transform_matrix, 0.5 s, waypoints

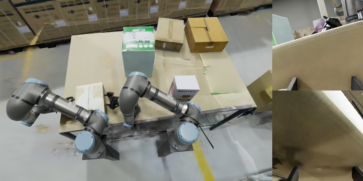R 407 260 84, 34 85 -41, 71 6 70, 88. L 385 496 89, 9 -100 -1, -96 -9 -26, 88. Camera -160 -6 1236, 48 -2 -87, -8 -100 -3
right matrix: -0.620 0.708 0.339 0.407 0.530 0.059 0.846 0.260 0.579 0.704 -0.411 0.084; gripper: 0.088
left matrix: -0.260 -0.961 0.091 0.385 -0.030 -0.086 -0.996 0.496 0.965 -0.262 -0.007 0.089; gripper: 0.088

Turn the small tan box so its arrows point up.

right matrix: -0.627 0.704 0.333 0.404 0.524 0.065 0.849 0.262 0.576 0.707 -0.409 0.077
left matrix: -0.243 -0.966 0.090 0.385 -0.023 -0.087 -0.996 0.495 0.970 -0.244 -0.001 0.081
